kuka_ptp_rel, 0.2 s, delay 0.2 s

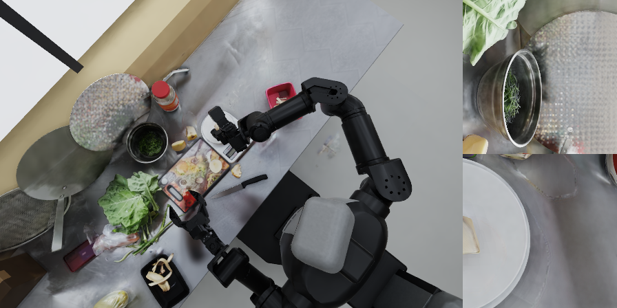R joints -86 -36 101 -100 -137 1 -70, 555 -121 84, 48 -11 -87, -23 -97 0, 35. L joints 20 7 5 -140 7 40 -7, 483 217 144, 95 -16 -26, -17 -99 0, 92. Camera 341 45 1191, 8 -10 -99, -77 -63 0

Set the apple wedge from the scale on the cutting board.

R: PTP_REL {A1 0.07, A2 2.75, A3 0.06, A4 0.81, A5 0.18, A6 0.32, A7 0.05}
R: GRIP(28.2)
